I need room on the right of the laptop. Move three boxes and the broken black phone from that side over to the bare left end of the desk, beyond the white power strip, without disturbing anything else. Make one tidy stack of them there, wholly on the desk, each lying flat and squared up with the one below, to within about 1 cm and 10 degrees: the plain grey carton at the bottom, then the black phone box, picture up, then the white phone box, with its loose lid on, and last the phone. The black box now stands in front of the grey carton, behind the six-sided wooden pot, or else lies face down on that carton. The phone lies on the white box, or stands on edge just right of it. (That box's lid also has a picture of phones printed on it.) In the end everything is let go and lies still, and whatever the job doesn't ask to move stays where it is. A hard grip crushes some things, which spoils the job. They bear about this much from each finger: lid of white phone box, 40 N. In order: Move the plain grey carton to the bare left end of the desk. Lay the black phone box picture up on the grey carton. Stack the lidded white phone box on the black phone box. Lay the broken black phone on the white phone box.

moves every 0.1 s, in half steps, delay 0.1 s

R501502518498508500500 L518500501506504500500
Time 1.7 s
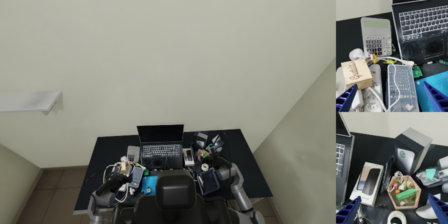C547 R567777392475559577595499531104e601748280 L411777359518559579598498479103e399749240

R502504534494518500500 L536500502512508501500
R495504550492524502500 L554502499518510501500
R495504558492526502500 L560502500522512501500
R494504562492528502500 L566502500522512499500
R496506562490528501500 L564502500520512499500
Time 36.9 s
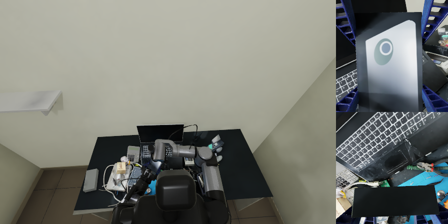C547 R471768378492594532585524453089e543703348 L466780374546508588585523453088e409762250

R500500500500500500512
L498496502
L498496502
hold
hold
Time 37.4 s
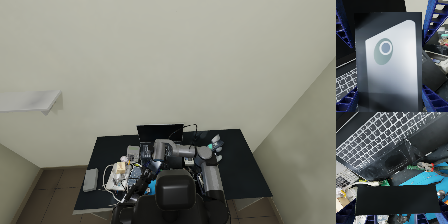C547 R471768378492594533585524453102e543702348 L466780374546508588585523453088e409762250

R502494498
R502488494
R503464486
R503444480
R505432480 L492500500498500500490
R507434478 L484502499496498500490
R531462486506494496500 L462504496490494501490
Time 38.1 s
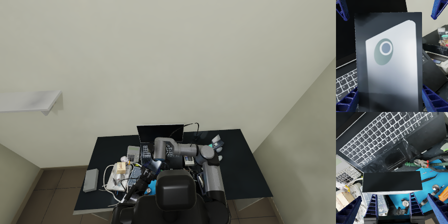C547 R473755374492594532585523453102e546697348 L464779374546509588585523453088e409761249

R551490493510488493500e548472499 L442506491486490499490
R562518498511486491500e558482497 L430502490486488499490
R562532502513486491500 L430506490484490501490
R560542502513486491500 L428504490484490501490
R558544501511486489500 L428504490484490501490
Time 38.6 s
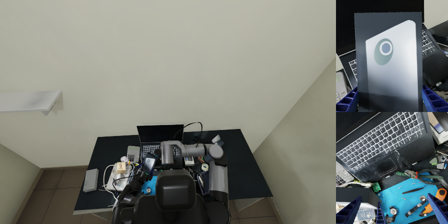C547 R486757374494591541590523463102e556693347 L450781372539520590589517458088e408758244

R556544501509486488500 L428506490484490501490
R556544503509486490500 L428504490484488501490
R556544503511486491500 L429504488484488499490
R556544501511486491500 L430504490484490499490
R554544501509486490500 L428506490484490501490
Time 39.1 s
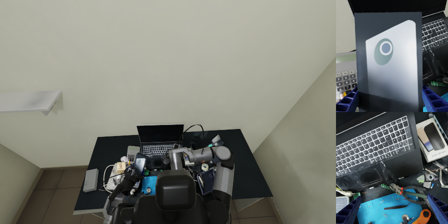C547 R501768376496586550596518478102e569698345 L430782369530534589593509465088e403753241

R556546501509486490500 L428506490484488501490
R556546501509488490500 L429506488482488501490
R558546501509488490500 L429504488482490501490
R556544501509486490500 L428504490484490501490
R556546499509486490500 L426508490484490501490
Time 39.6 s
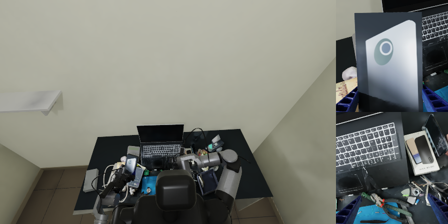C547 R515778378496581558599511491102e581702340 L413783367522547586596504473088e396748242

R556548499509488490500 L427508488484488501490
R556550499509488490500e546532471 L425508488482488501490
R554550499506488492500e544532469 L427508488482490501490
R552552497506490492500 L424506490484490501490
R550554499506492492500 L424506490484488501490
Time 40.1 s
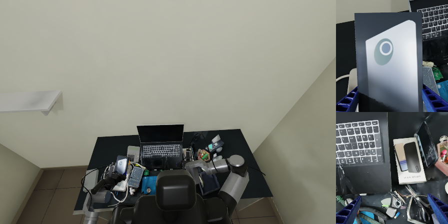C547 R528789380495575566600505503103e591708334 L395784364515559580598501482088e389741244

R548558497504492492500 L425506488482488501490
R542562500504494494500 L426506490484488501490
R536566498502496496500 L424504490484488501490
R526570496 L427506488482488501490
R520570497 L424504490484488501490
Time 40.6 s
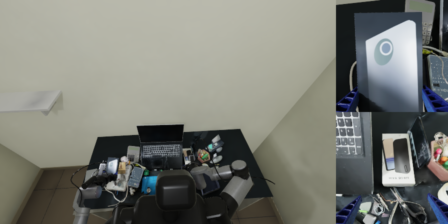C547 R537803381494573568600501508103e596714329 L379785362507569572600499491088e383735248

R512550497e503536486 L426504490484488499490
R510530497e505526488 L424504490482488499490
R500510500 L424504490484490501490
L425506488484490501490
L427508486482488501490
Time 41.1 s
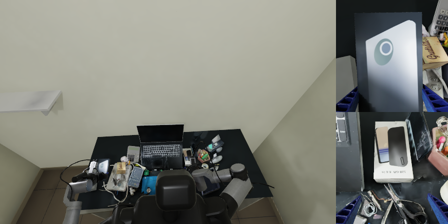C547 R539811380494573568600501508103e596720327 L359786359501579561600498501088e376727256

L427510488482488501490
L429512488484488499490e488488541
L429514486484488499490
L431518488482488499490
L429520488482488499490
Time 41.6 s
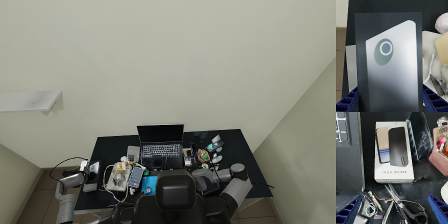C547 R539811380494573568600501508103e596720327 L341789357495587548599499512088e373723266

L433526486484490499490
L437532486484490499490
L449544489486490499490
L459554490490492499490
L481564491494496498490
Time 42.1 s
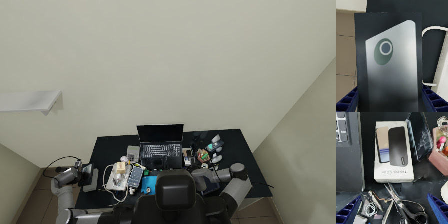C547 R539811380494573568600501508103e596720327 L327798355493592538598500519088e373723280

L494560494
L500546496
L498536496
L498532496
L500530496
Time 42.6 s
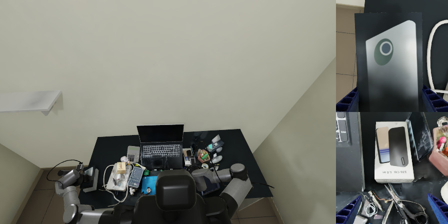C547 R539811380494573568600501508103e596720327 L326809354493593537598500519088e375728285

L500526496
L500520496
L500516494
L498514494
L498512496
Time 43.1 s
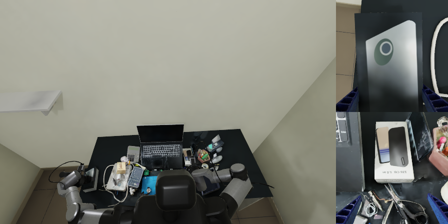C547 R539811380494573568600501508103e596720327 L326813354493593537598500520088e377730287

L500514496
L500514496
L500512494
L500508496
L500506496
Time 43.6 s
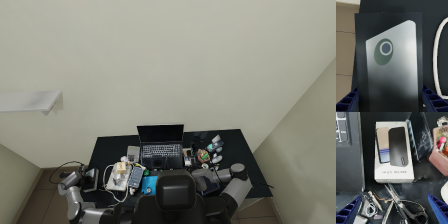C547 R539811380494573568600501508103e596720327 L326815354493593537598500520088e377731288

L500504496
L500502494
L500502496
L500504494
L500502494
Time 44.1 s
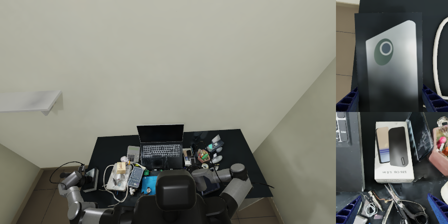C547 R539811380494573568600501508103e596720327 L326816354493593537598500520088e378731289

L500502496
hold
hold
hold
hold
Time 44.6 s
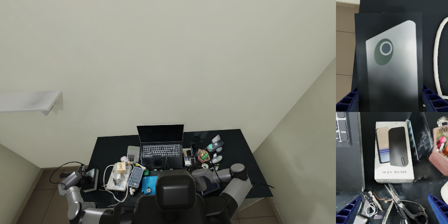C547 R539811380494573568600501508103e596720327 L326816354493593537598500520088e377731288

R501516514500500500489 L500502498500500500516
R500530528500500500489 L500502498500500500516
R502538536500500500494 L502494498500500500512
R502542538 L502486502
R502538534 L500462500
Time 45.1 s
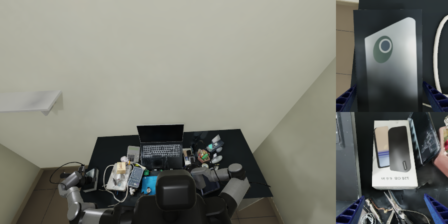C547 R538817386494573568600501508092e593723328 L327816353493593536598500520102e377731287

R500532528 L500446498
R501518516 L498460500
R501514512 L500468498
R501514512 L502466498
R501514510 L500462500
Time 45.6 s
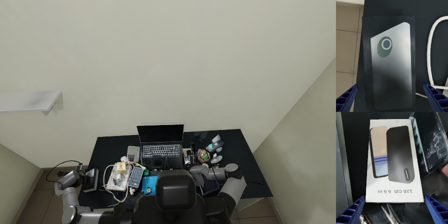C547 R538823392494573568600501508092e590726330 L327805352493593536598500520102e375727282

R502512506 L502472500
R500512506 L500476500
R500510506 L500480502
R502508504 L500482502
R500508502 L500486502
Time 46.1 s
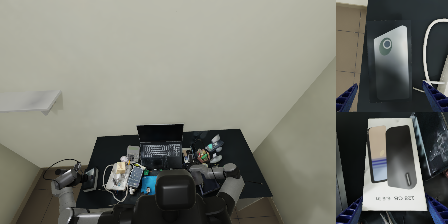C547 R538825394494573568600501508092e588728330 L327801352493593536598500520102e373724280

R500508502 L500486502
R500508502 L502486502
R502508502 L500486502
R500506502 L500488502
L500492502
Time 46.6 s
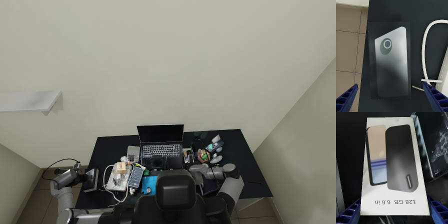C547 R538827395494573568600501508092e588729330 L327798351493593536598500520102e373723279

Re504506494 L500496504
Re504506494 L500496504
L502496504
hold
hold
